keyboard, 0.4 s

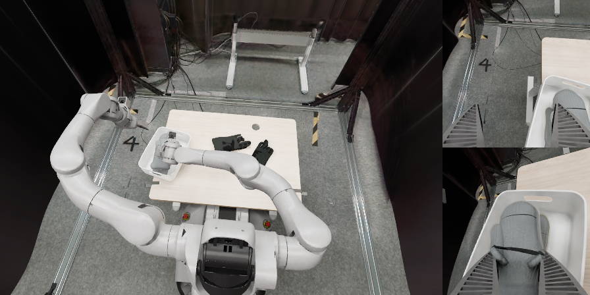R -276 1185 693, -27 82 51, 94 33 -2, 71. L -421 1090 771, 0 93 38, 100 0 -1, 119. Camera 1299, 1 86 52, 100 -2 0

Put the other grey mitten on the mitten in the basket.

R> x39 L> f2 s1
